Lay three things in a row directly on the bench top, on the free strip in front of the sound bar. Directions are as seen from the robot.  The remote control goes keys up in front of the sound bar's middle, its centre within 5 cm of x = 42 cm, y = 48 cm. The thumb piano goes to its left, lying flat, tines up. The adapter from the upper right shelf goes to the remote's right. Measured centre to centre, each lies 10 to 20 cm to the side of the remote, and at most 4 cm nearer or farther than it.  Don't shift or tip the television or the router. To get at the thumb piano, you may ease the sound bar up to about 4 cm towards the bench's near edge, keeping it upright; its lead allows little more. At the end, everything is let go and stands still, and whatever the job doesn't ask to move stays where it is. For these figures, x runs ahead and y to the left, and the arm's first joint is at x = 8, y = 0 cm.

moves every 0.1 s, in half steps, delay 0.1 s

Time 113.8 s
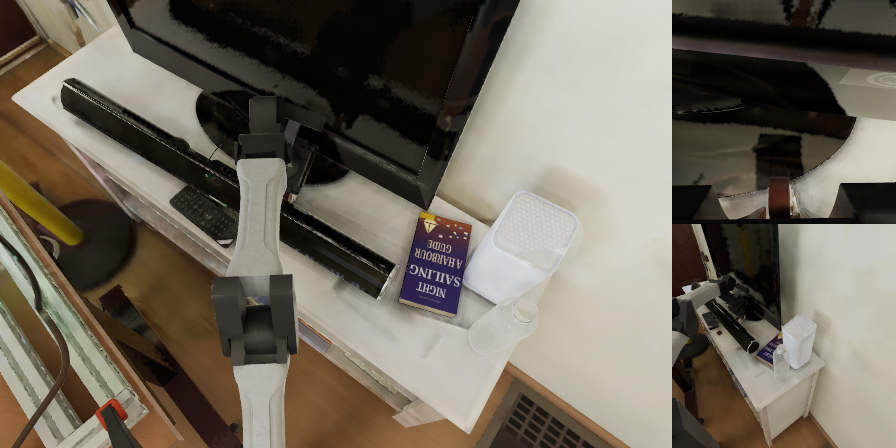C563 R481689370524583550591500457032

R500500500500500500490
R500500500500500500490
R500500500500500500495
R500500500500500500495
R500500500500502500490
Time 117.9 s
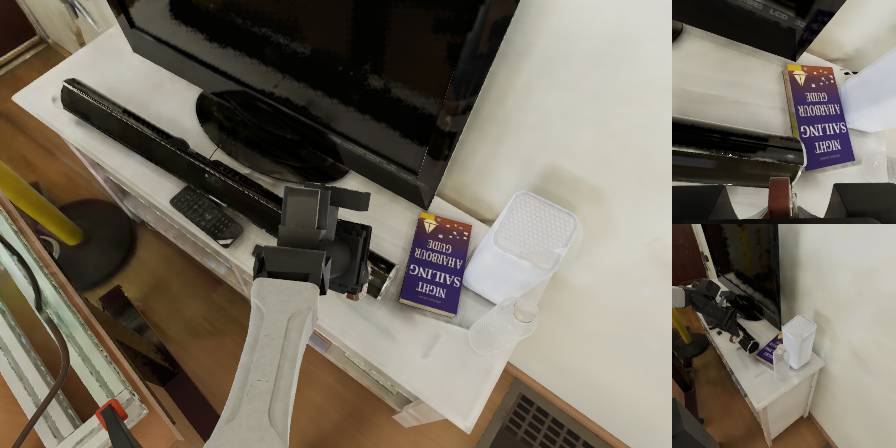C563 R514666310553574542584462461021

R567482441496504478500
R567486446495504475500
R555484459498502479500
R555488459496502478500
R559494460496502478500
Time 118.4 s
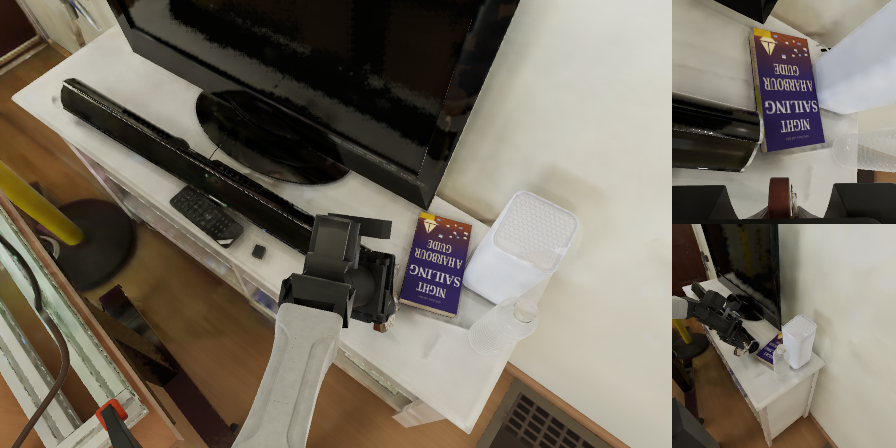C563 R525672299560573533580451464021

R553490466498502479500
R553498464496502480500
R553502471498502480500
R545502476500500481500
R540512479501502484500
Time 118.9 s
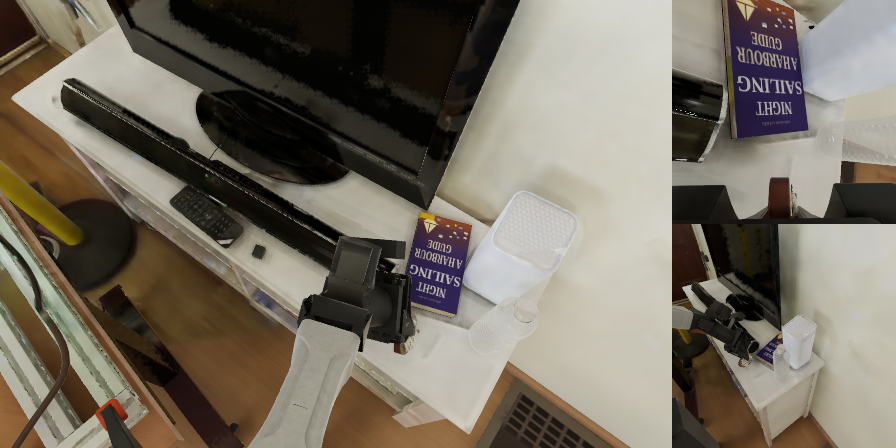C563 R534678291565571526576443468021

R533516487502500486500
R527510494504500489500
R525512495503502490500
R521510500505500491500
R518510502507500492500
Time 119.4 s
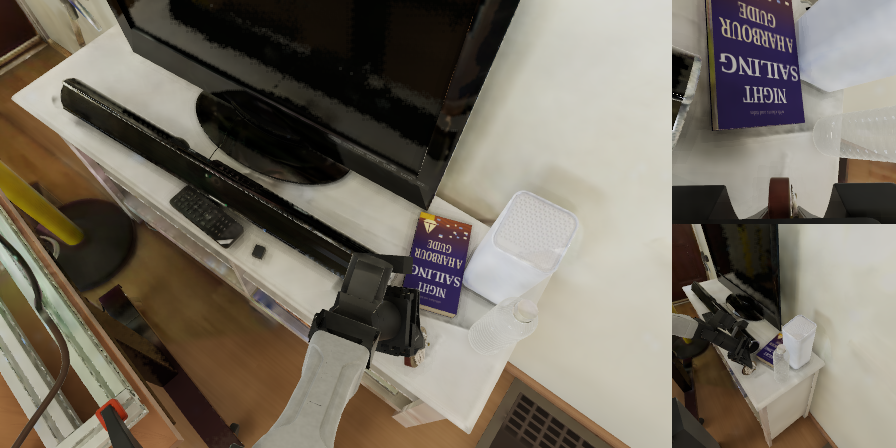C563 R537683289567570526574440469021

R515506498504500493500
R512502502504502493500
R511502504506500494500
R510504503506500494500
R509506499504502495500
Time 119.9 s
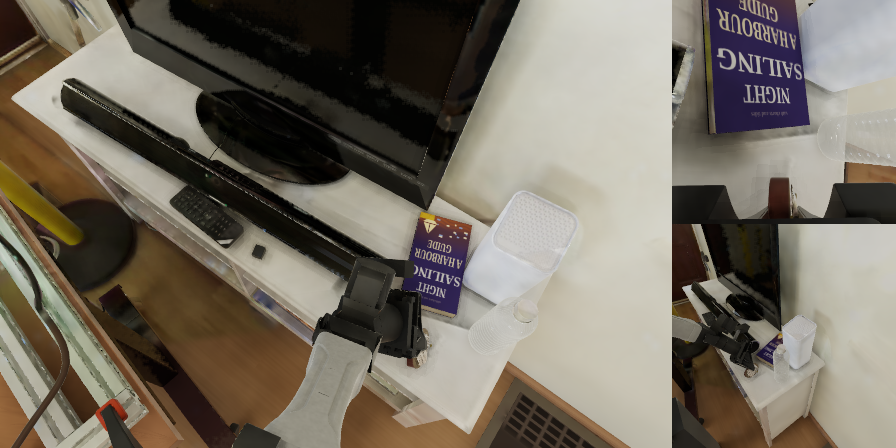C563 R539687289568569526573440469021

R508504500504502495500
R508498500506502495500
R506494500506502495500
R505494497
R504494495
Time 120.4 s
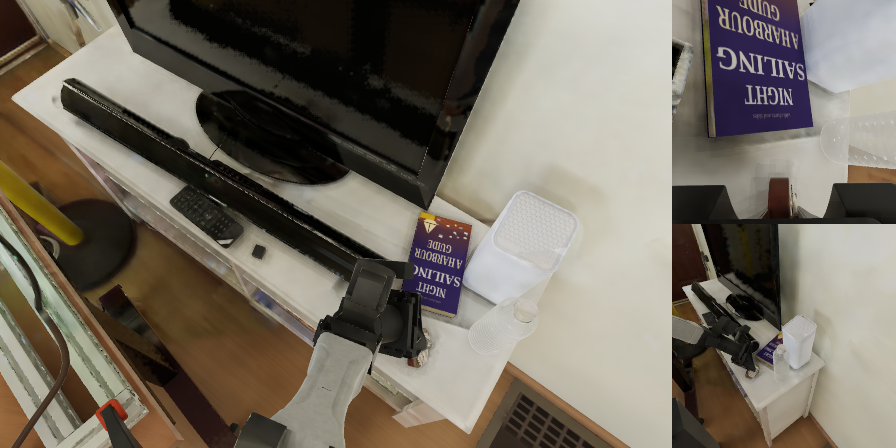C563 R539689290568568526573439468021

R504494495
R504494495
R502494494
R502494494
R500494494
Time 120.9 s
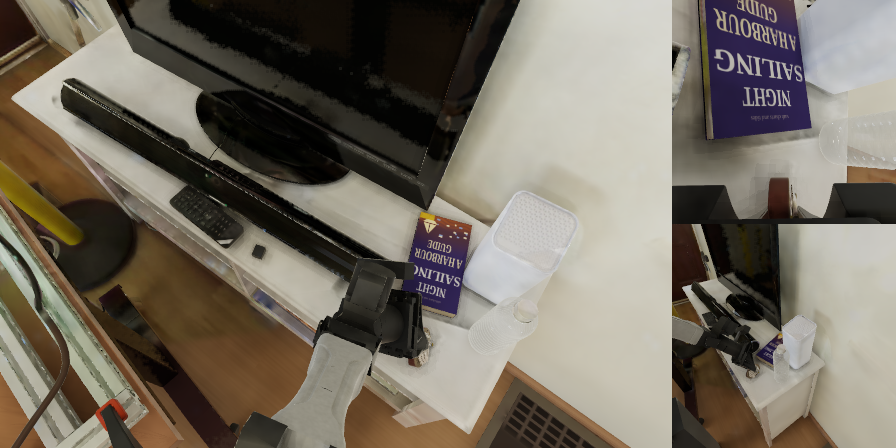C563 R540689290569567527572439467021

R500494494
R499496496
R499494497
R498494499
R498494499
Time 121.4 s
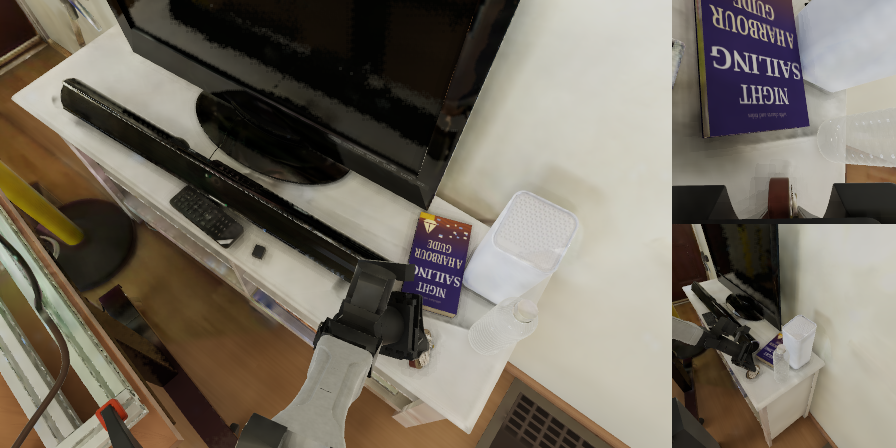C563 R540689289569567527572439467021

R498496499
R497496501
hold
hold
hold
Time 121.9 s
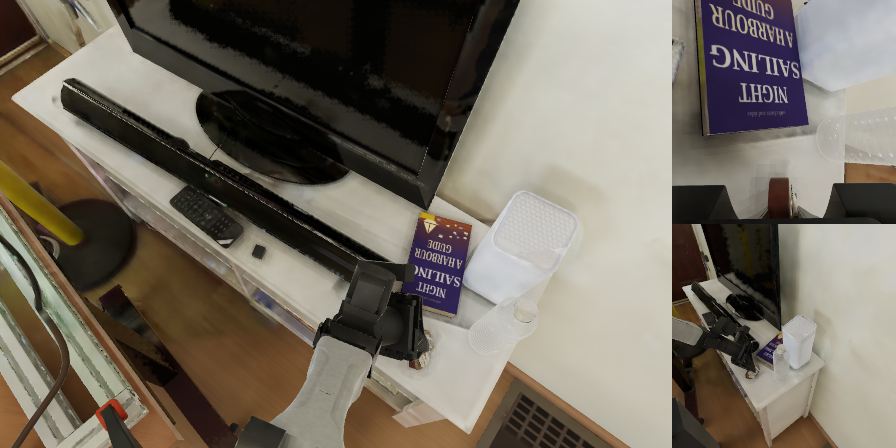C563 R540688289569567526572439467021

R501498504
R501496504
R501496504
R501500504
R501504504
R501504504
R501504504
R501504504
R501504504
R501504504
R501504504
R501504504
R501502503
R501504503
R501504503
R499504502
R500504500
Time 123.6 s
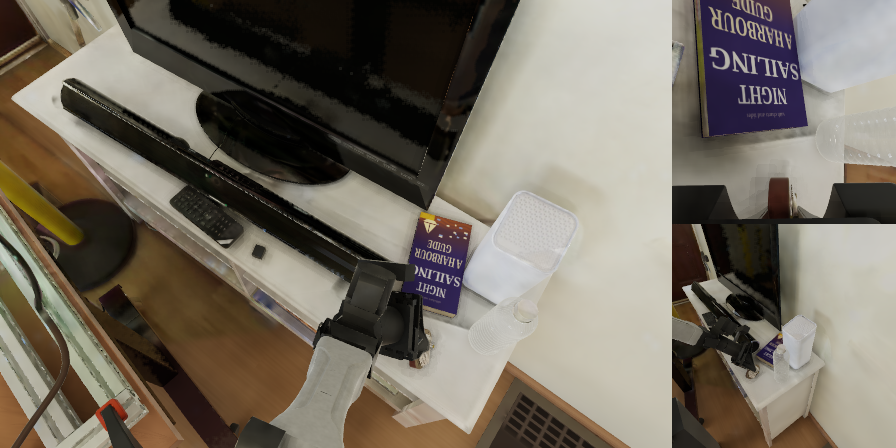C563 R540688289570566527572439466021

R499506497
R499506497
R499506497
R499504497
hold
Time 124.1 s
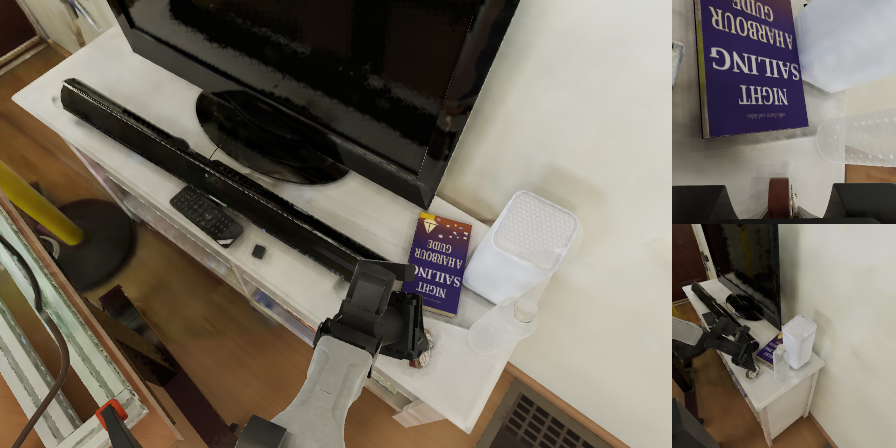C563 R540688289570567527572439467021

hold
R498502499500500500526
R500500500500500500526
R500500500500500500519
hold
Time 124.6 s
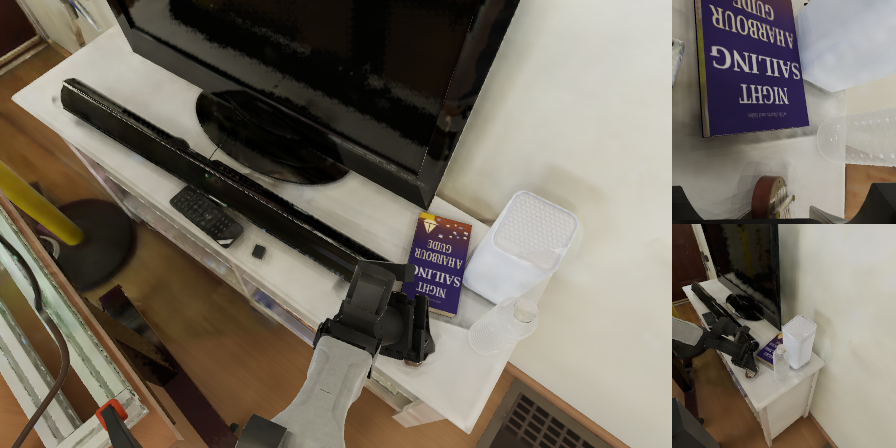C563 R540688289570567527572439467048

hold
hold
hold
R490494505500500500517
R478486510500500500517
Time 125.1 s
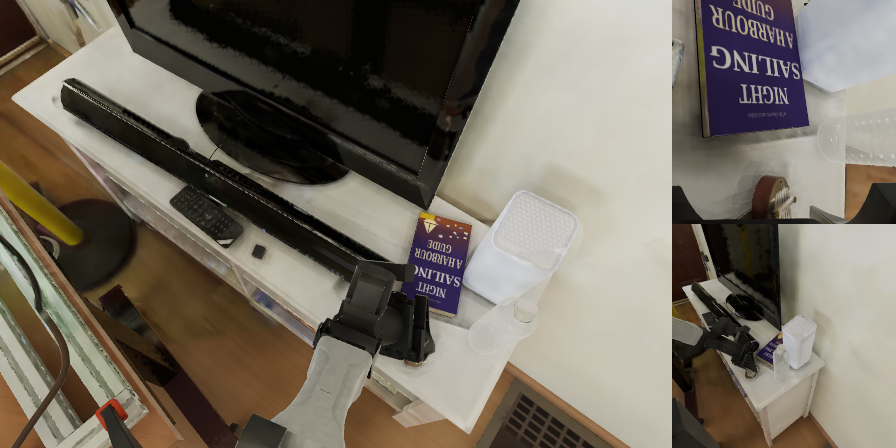C563 R540688289570567527572439467053

R468478515498500499522
R458472520497498501510
R459462517499498502508
R463458509501498504500
R477452499509496505500
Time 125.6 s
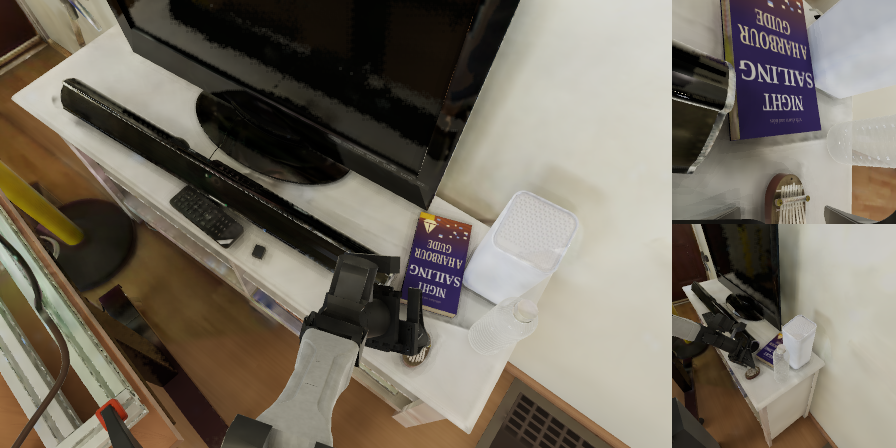C563 R534688292569567528573439468073

R488444498519492506500
R491448501528488511500
R490464499529482515500
R494478498528480519500
R494480505528478519500
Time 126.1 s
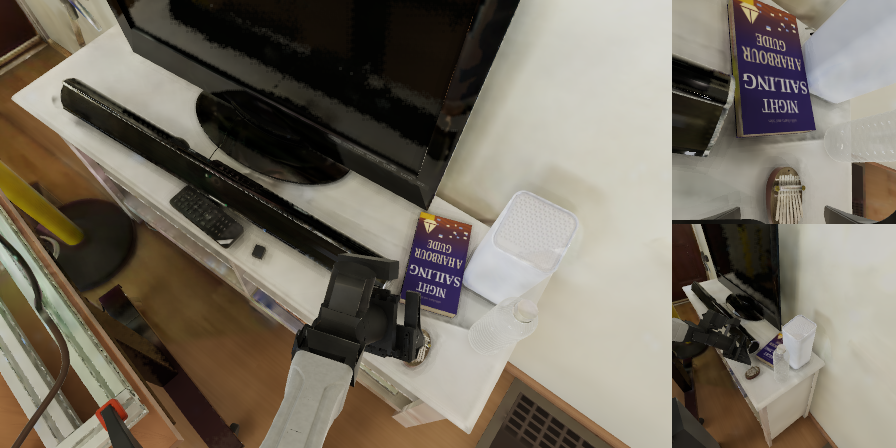C563 R531681291563567538577448464073

R492476512529474520500
R491476516529472520500
R489476513531472522500
R488480511530472524500
R489482509528470525500
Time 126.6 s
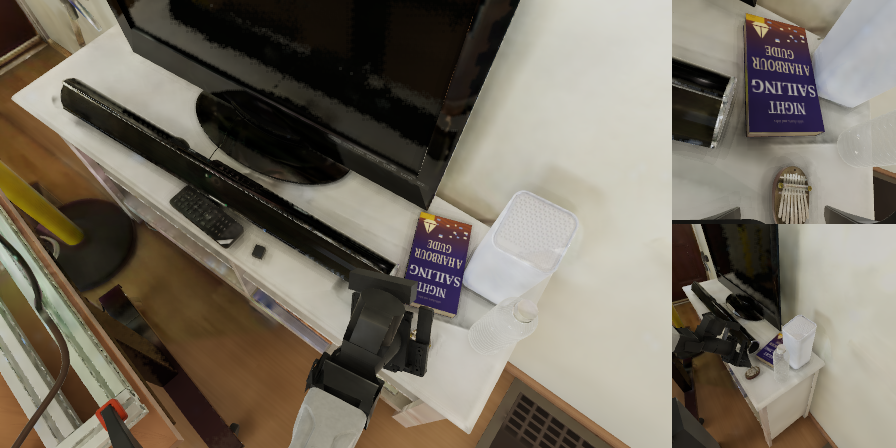C563 R531681290547568556588468465073

R489482507527468527500
R490484505525468529500
R489486501525468529500
R485486500521468527500
R484490499515470526500
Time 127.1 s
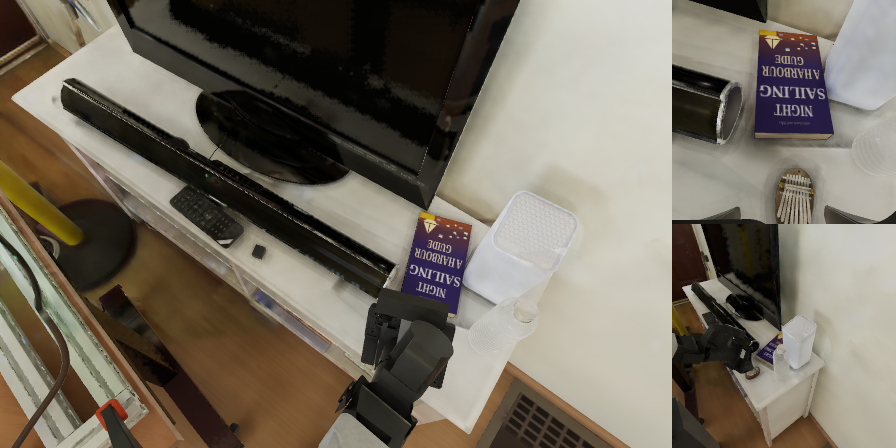C563 R533680288529566569595489471073

R481494500510472522500
R483496501507476519500
R489492503503482511500
R492484504503488505500
R496482505501490503500
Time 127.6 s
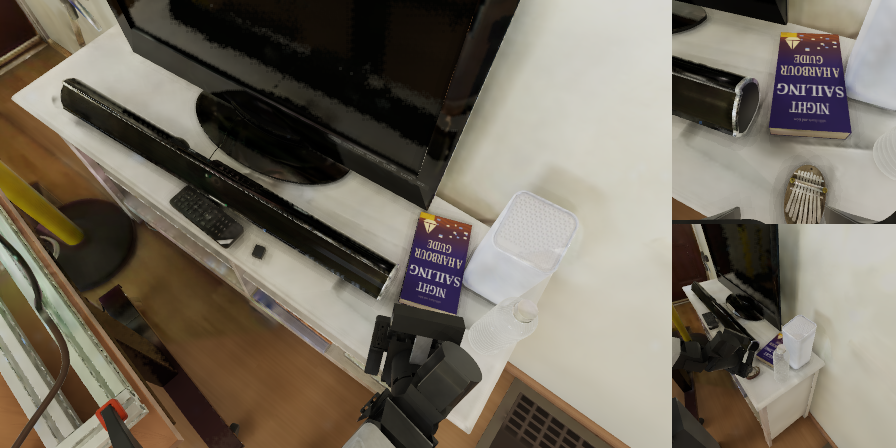C563 R531682287515565574598500480073

R499484504502494501500
R501484503
R504488501
R503492499
R501494498
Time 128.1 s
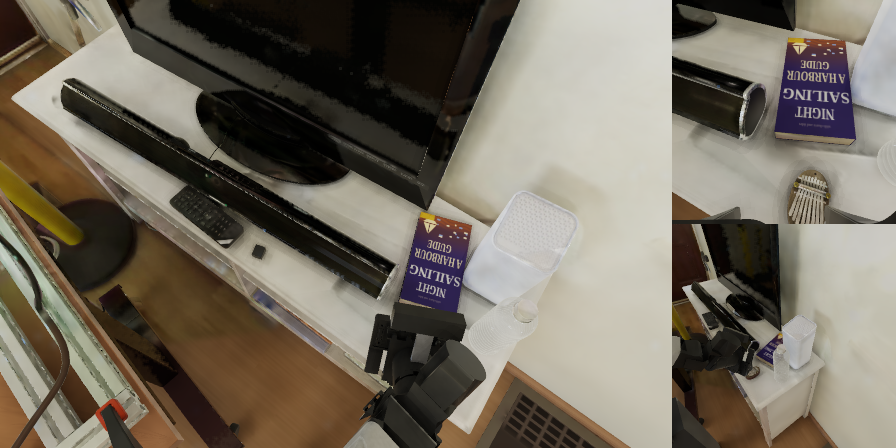C563 R531680288512565575599501483073

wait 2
R502496501
R504494501
R504494501
R503494503
R501494503
R501494503
R501496503
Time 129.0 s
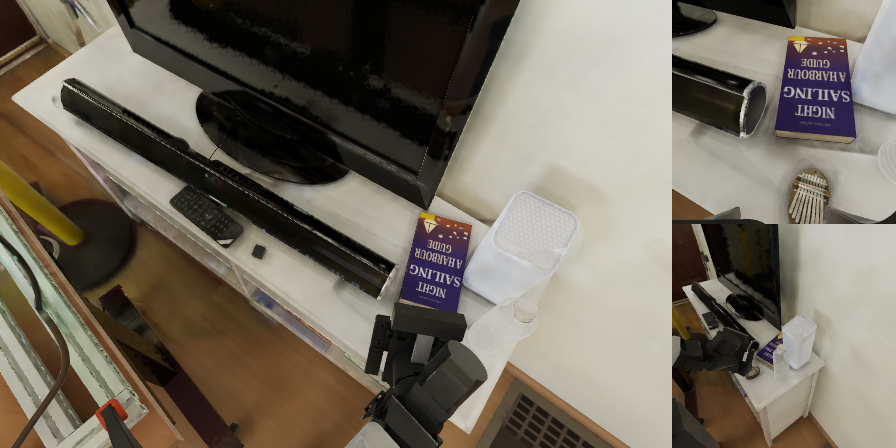C563 R531680288512565575599501483073

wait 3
R506500500500508500500
R509500497503516499500
R516502495503526499500
R519506493505532497500
R521518492505538497500
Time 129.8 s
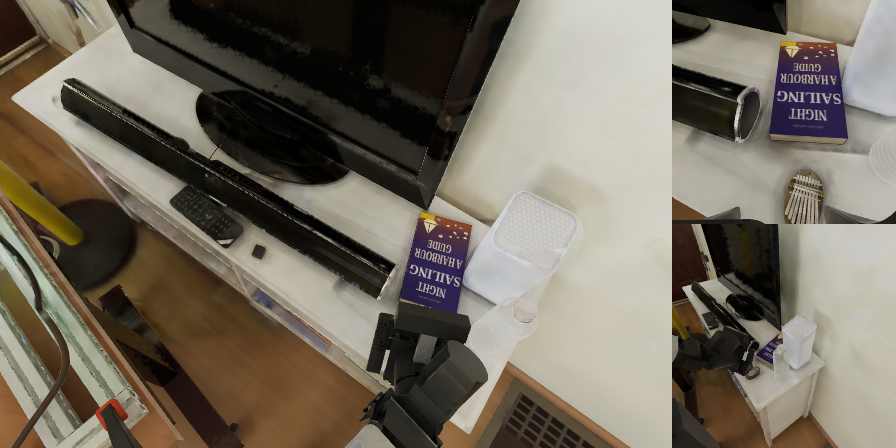C563 R532678288517564575597501478073

R518530489504540499500
R519540493502540501500
R523542501504538499500
R523548507504528499500
R517558507502520501500
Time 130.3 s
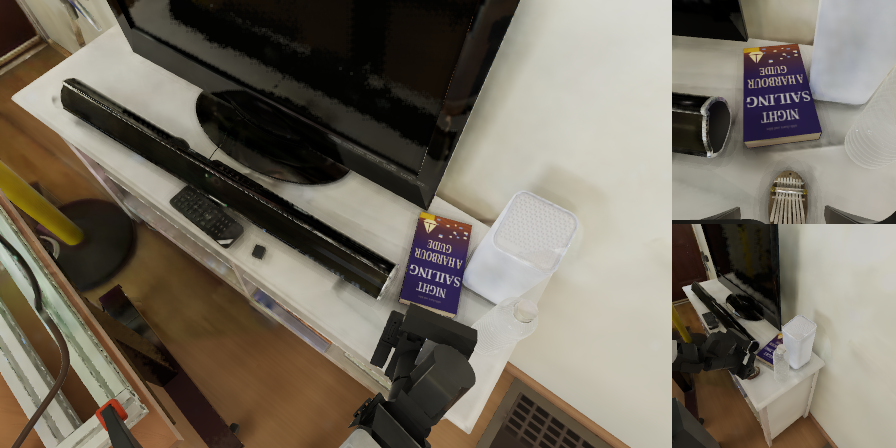C563 R536681288533561573591500459073

R509558505499512502500
R503548505497508501500
R501540504497506501500
R497540503
R495542503
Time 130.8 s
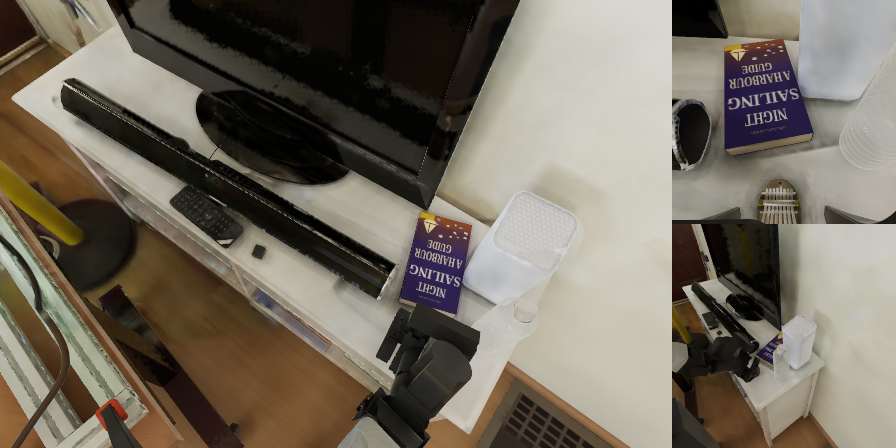C563 R539686289537560571589500454073

R494544500
R494546500
R492540498
R489536494
R487530494
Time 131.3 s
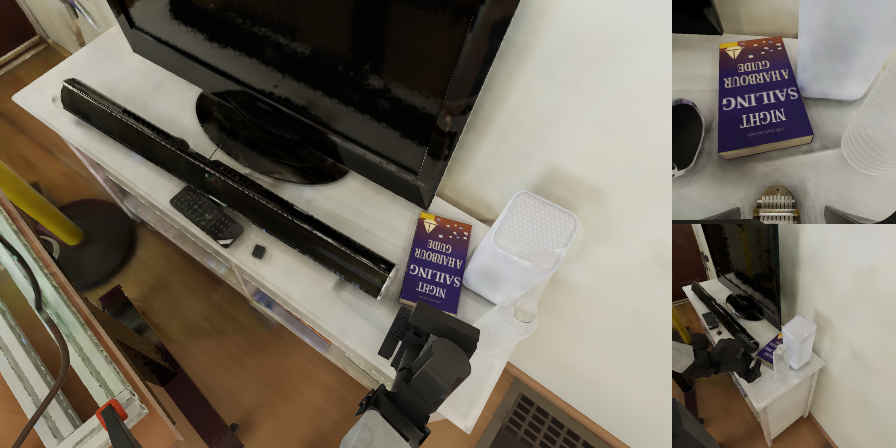C563 R541689291537560571589500454073

R485532493
R486532491496502505500
R484532491496502505500
R487530489496502505500
R492518493
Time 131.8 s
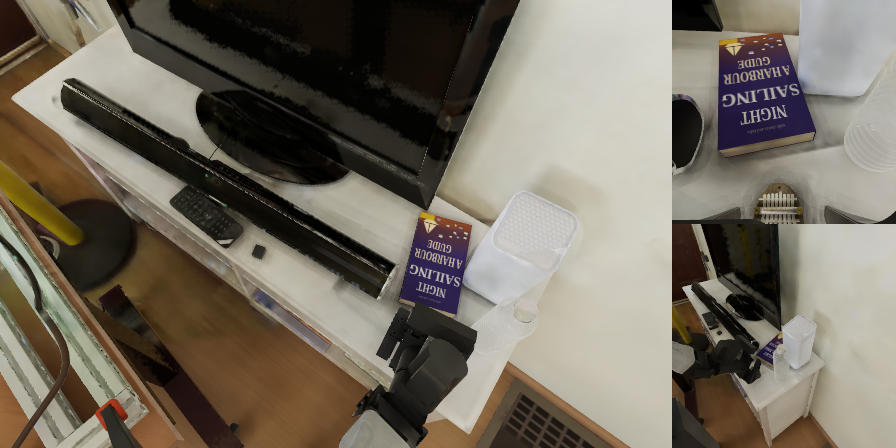C563 R540691291537560571588500453073

R498506499
R503498503
hold
hold
hold
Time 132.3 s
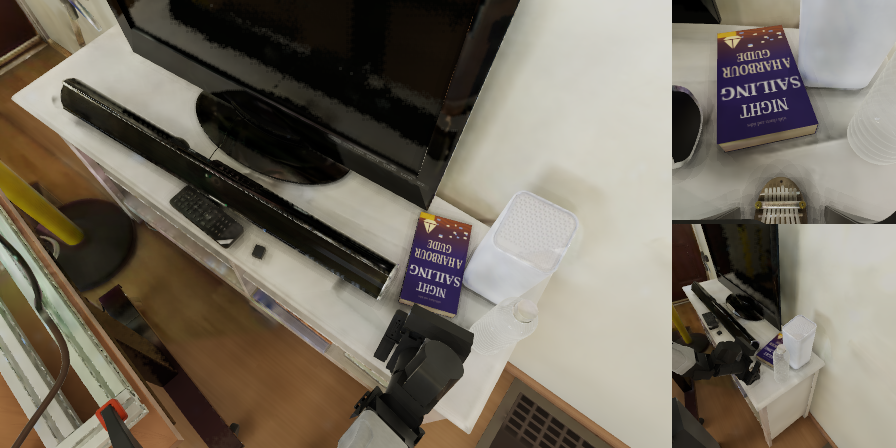C563 R539692290537560570588501453073

hold
R499502497497500501495
R499502497498500499495
R499502497498500499495
R498502499497500501490
R499502497499500502495
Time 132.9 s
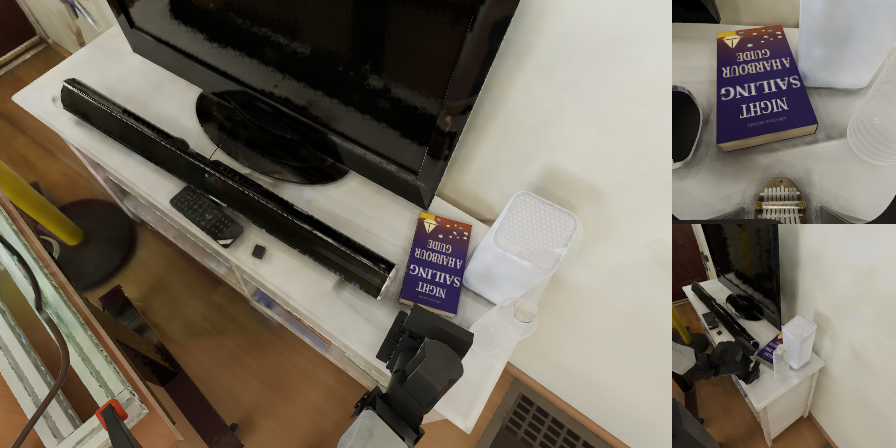C563 R539692290538561570588500452063

R499502497499500502490
R499502497499500502490
R499502497499500502490
R499502497499500502490
R499502497499500502495
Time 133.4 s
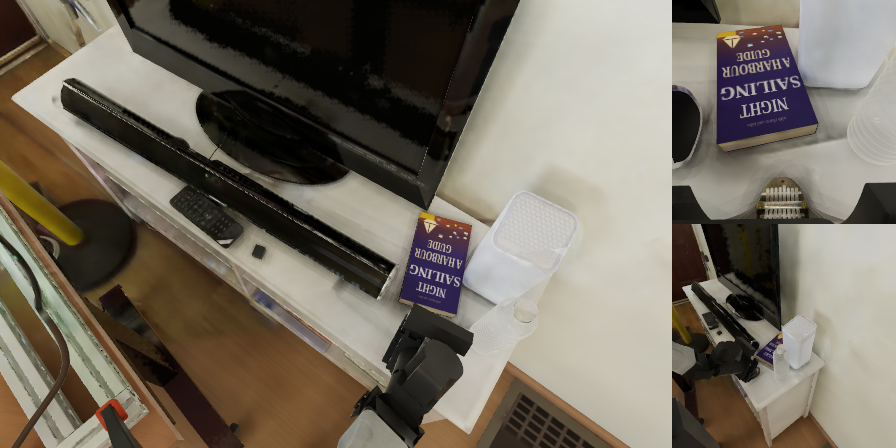C563 R539692290538561570588500452042

R498500499499500502495
R499502497500500500490
R499500497500500500495
R499500497500500500495
R499502497500500500495
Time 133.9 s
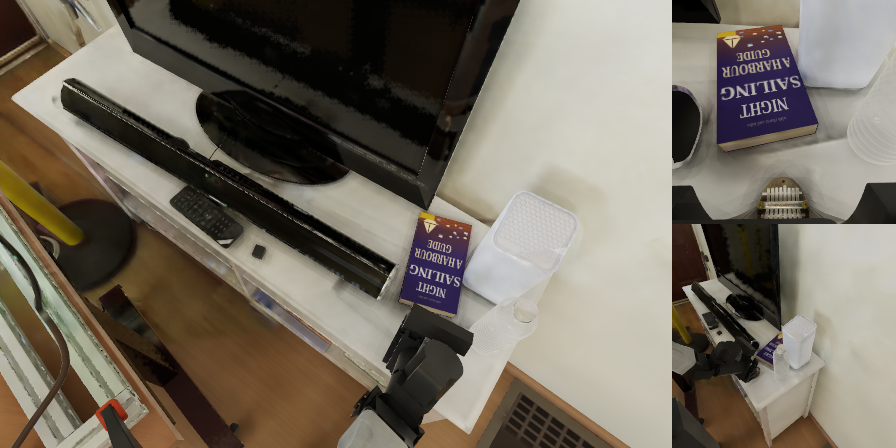C563 R539692290538561570588500452041

R492478498500500500505
R487456496
R471434497
R460416506501498498500
R445422522503494497500
R436434530501492498500
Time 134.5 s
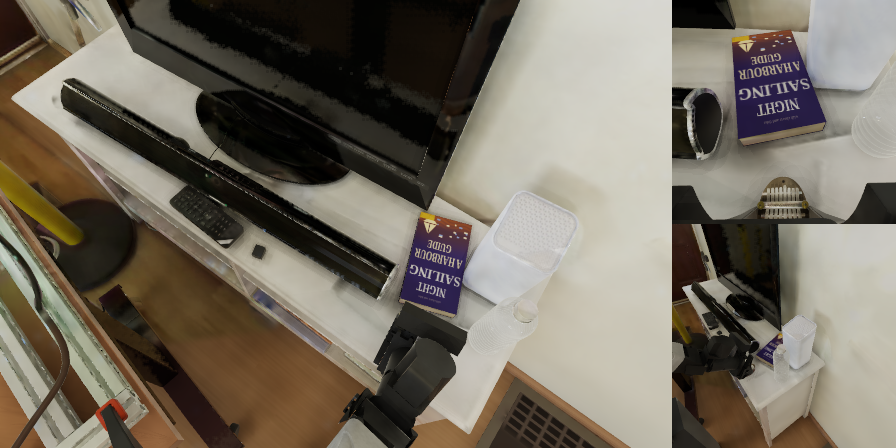C563 R533686289536562570589501454041

R438446531501492498500
R437452533501492498500
R438448537503494497500
R441446542506494495500
R441446548508494494500
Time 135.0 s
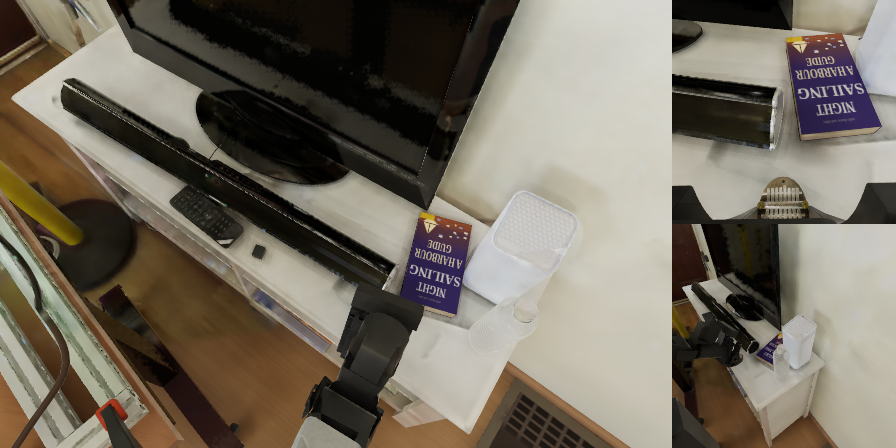C563 R515681295526565571594501465041

R441448553510494495500
R441450553510494495500
R440450557512494495500
R440454559509496497500
R442460559509496497500
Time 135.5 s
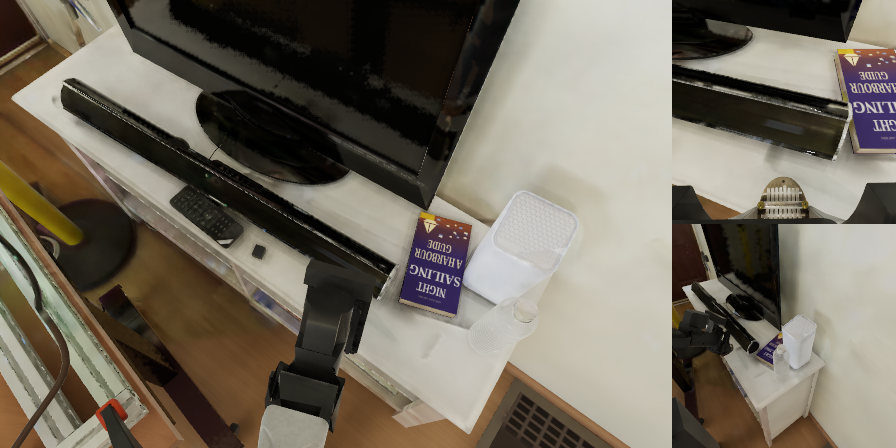C563 R502677302520564574596500473041

R439466560507496498500
R438470558507496498500
R439468560507496498500
R437468562509496499500
R436468564509496499500
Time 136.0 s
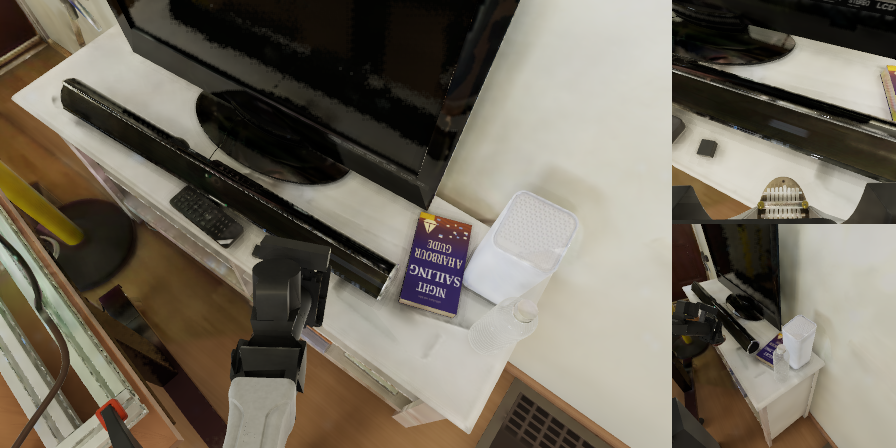C563 R487676311515564575598500481041

R436468564509494499500
R433470565508494500500
R431470566508494500500
R432472564508494500500
R430474564506492500500
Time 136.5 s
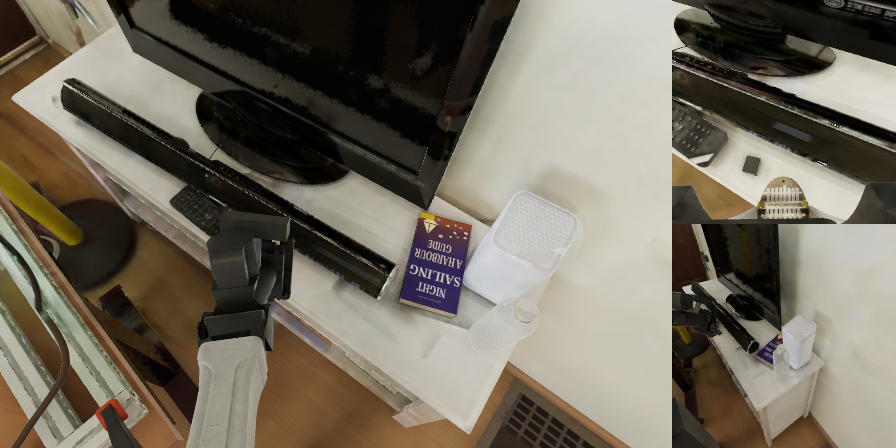C563 R471675321508564577599500490041

R430476564506492500500
R437476560506494500500
R435478559506492500500
R431478560506492500500
R436480557506492500500
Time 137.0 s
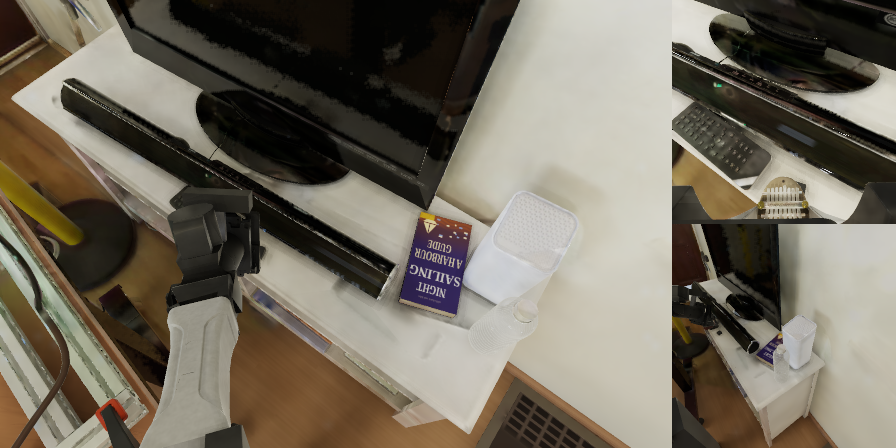C563 R459674330503564577600500496041

R431480558506492500500
R431482558506490500500
R436482555506492500500
R432484556506490502500
R429484557504490501500
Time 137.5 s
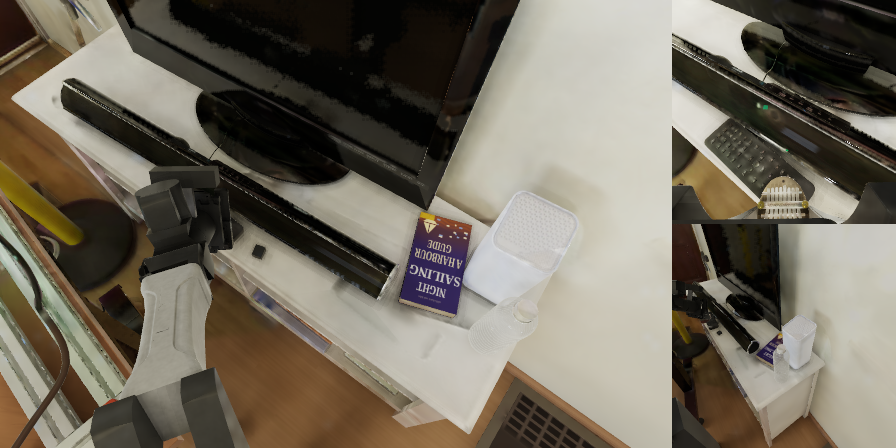C563 R446675340497563578600500504041

R433484554504490501500
R429486553504490501500
R425488552504488501500
R436490545502490501500
R436492545502490501500
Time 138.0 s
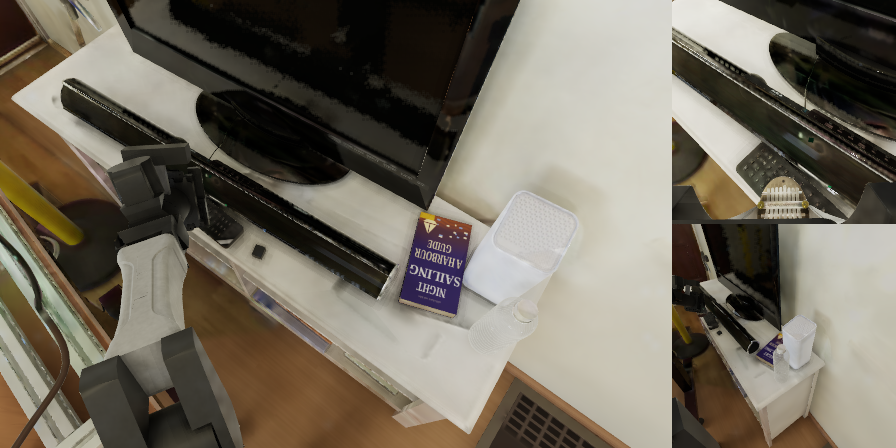C563 R433675351492562578599500510041

R431496545502490501500
R424498554502490501500
R420502554502488501500
R424506549500488500500
R429508545501490498500
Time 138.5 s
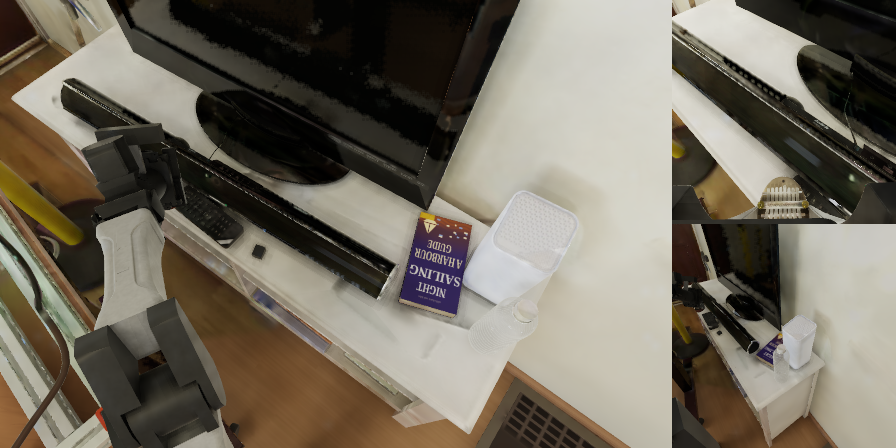C563 R422676360489562578599500514041

R439510542501490498500
R442514536499490497500
R452518531499492497500
R458520527498494499500
R469530520498494499500
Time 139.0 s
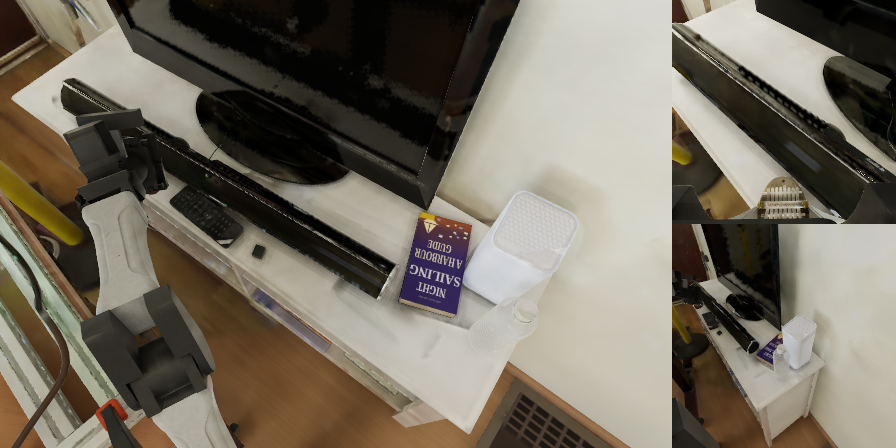C563 R411679369486561578598500517041

R472536516499494497500
R477544512499494497500
R477542512
R481528509
R482518511504494501500
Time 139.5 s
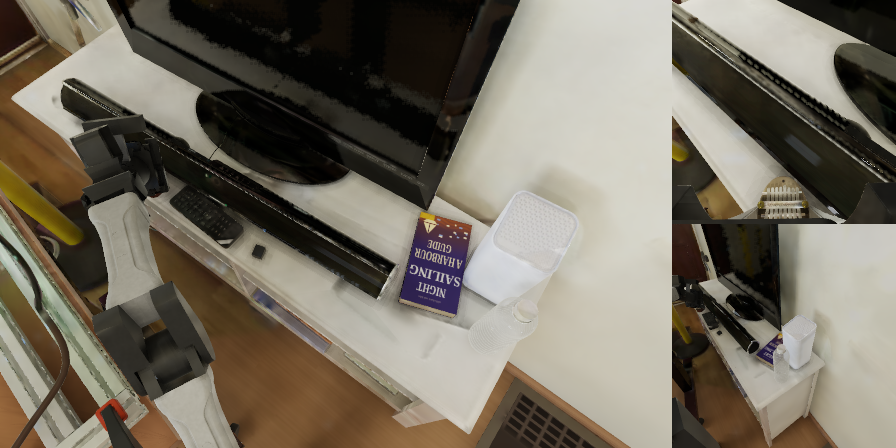C563 R409688372487563576598499518041

R481508513506494502500
R481502515508494502500
R481502515508494502500
R482504517507494504500
R481502519509494505500
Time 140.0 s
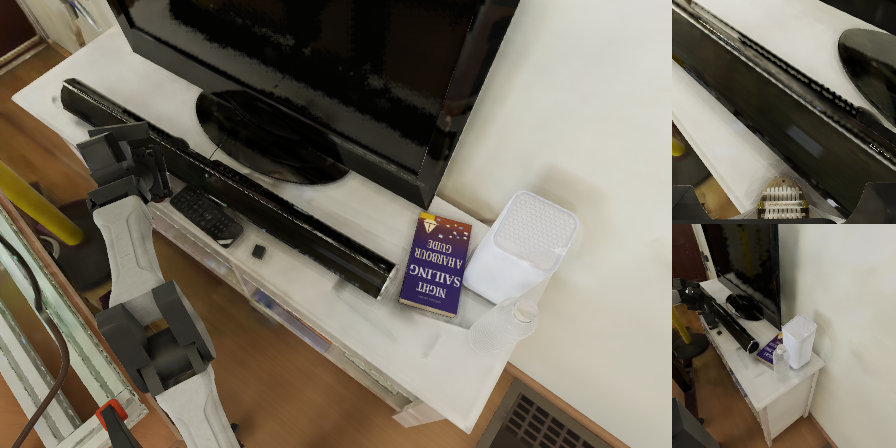C563 R409692371487565575598499518041

R481506519509494505500
R483510520508496502500
R484510518508496502500
R487510515506496502500
R491508510504496501500
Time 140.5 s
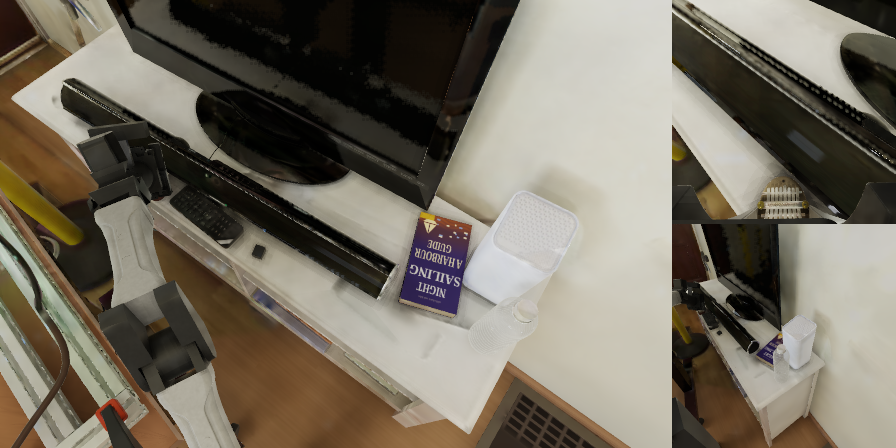C563 R408693373486563576598500518041

R489508509504496501500
R489508509504496501500
R489508509504496501500
R491508508504496501500
R492508504
R494508500
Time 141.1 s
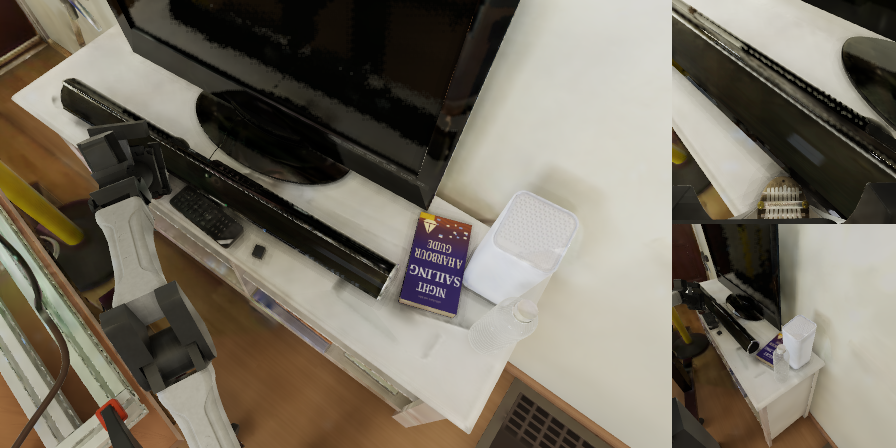C563 R408693374486562577598500518041

R496508499
R499508497
R499508497
R499508496
R499508496
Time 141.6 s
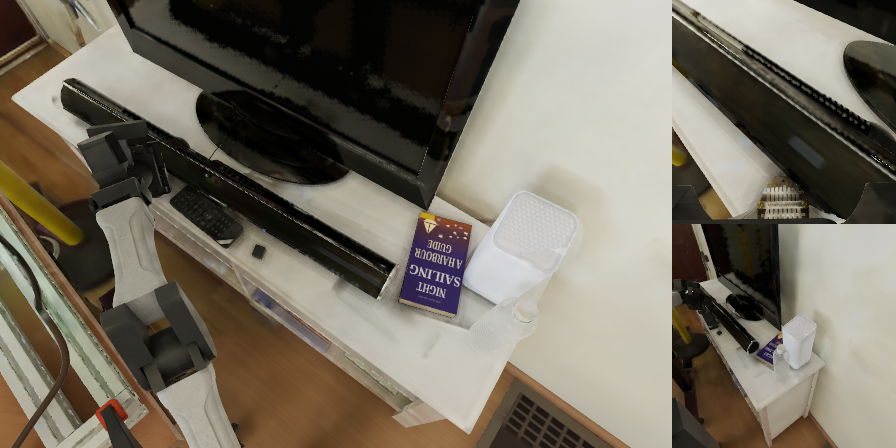C563 R407693375485561578598500519041

R499508496
R499508496
R501508496
R499508496
R501508496
R502508494
R502508494
R502508494
R502508492
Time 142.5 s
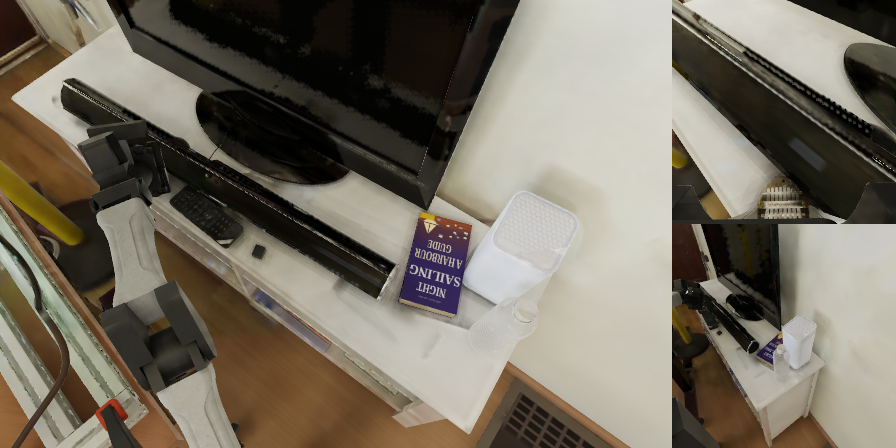C563 R407693375485560579598500519041

R502506492
R501502496
R500498500
R500498500494498498515
R501498496496500499515
R504498495496500499512
R509492499
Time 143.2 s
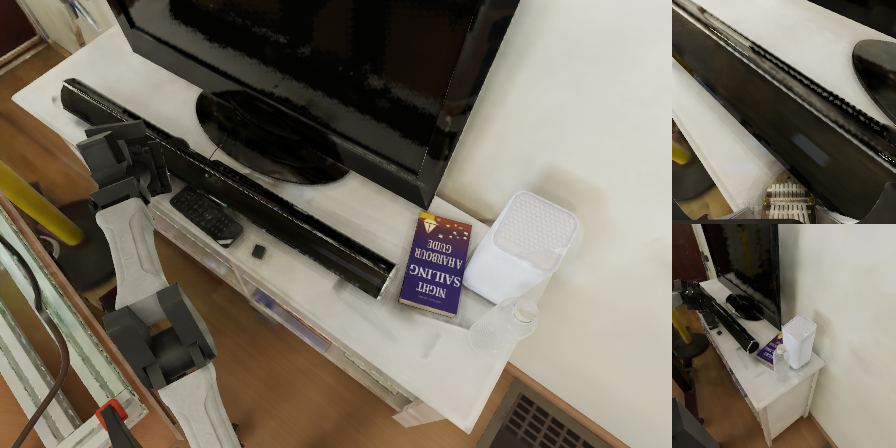C563 R406694375483561577598500521056

R508492500
R511492499
R510474495
R511458491
R512444483
R514428475
R516404463498504499500
R515380459
R516358450503506503500
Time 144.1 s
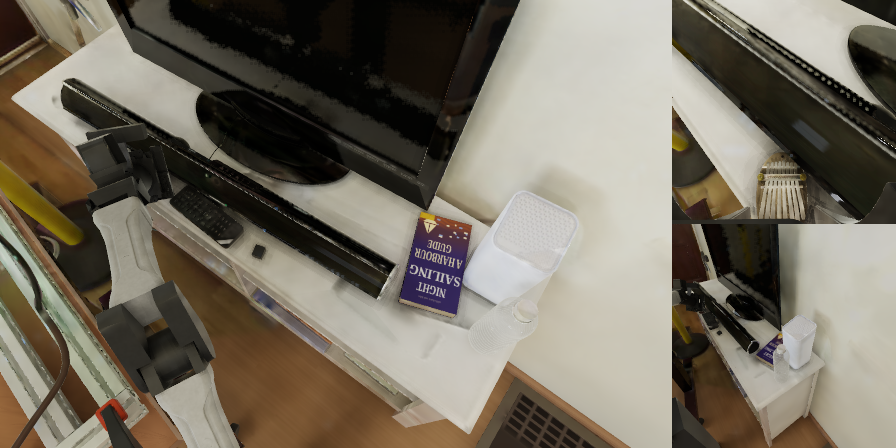C563 R409693369486567573598498521056

R505360472510506507500
R501342475514508509500
R511342464514512509500
R528346438508514507500
R522364457510512507500
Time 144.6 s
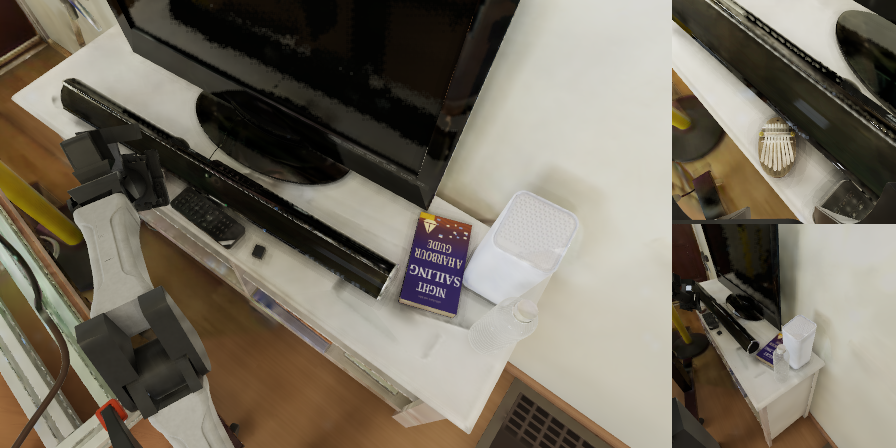C563 R412684357489574566598497520056

R521368467514514509500
R520382475514516509500
R528398465511518506500
R519406479513514506500
R515406486517514507500
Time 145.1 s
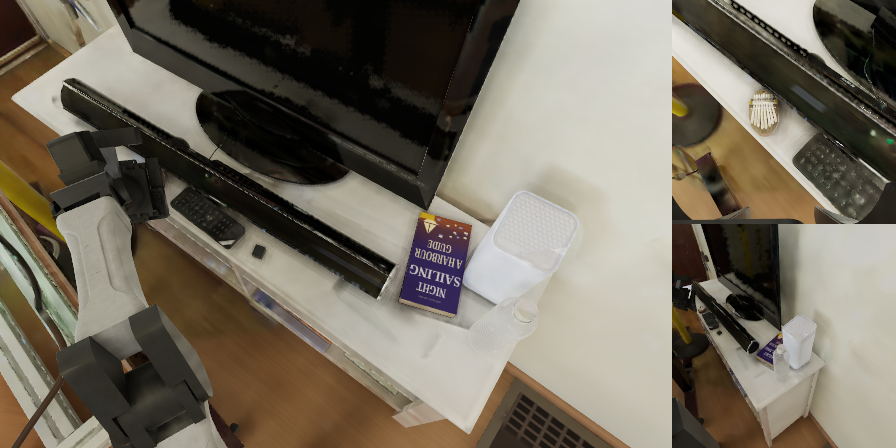C563 R418675346494578562599497514056

R511406491518512510500
R511408491518512510500
R510406495518512508500
R506406502520510509500
R505410504520510509500
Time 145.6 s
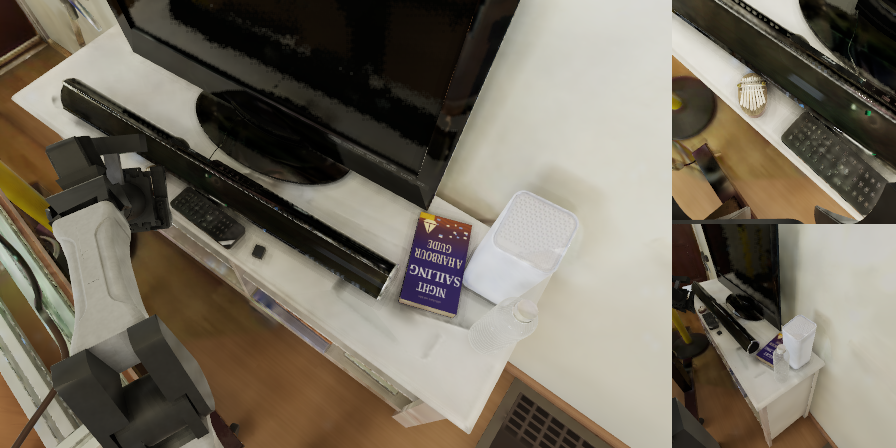C563 R421673341497581559599496510056

R506412502520510509500
R506414502520510509500
R506414502520508509500
R502414507522508509500
R498416514522506509500
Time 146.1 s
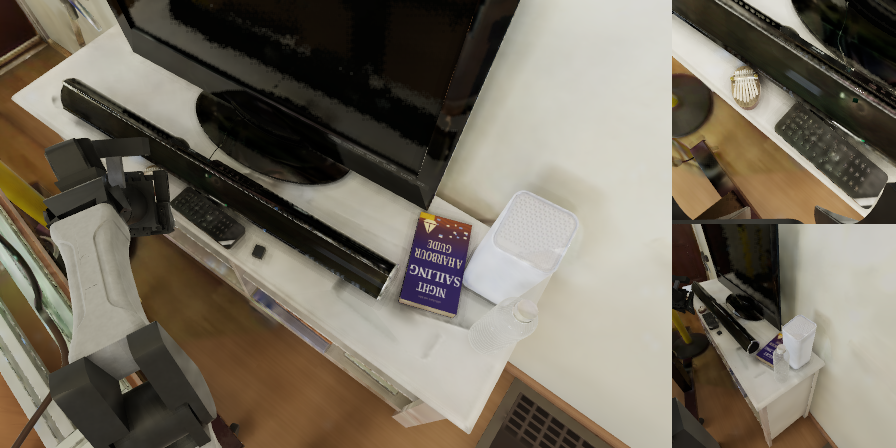C563 R423672338499582557600496507056

R497418518524506510500
R496418520524504510500
R496418520524504510500
R493418521524504510500
R493422521524504510500
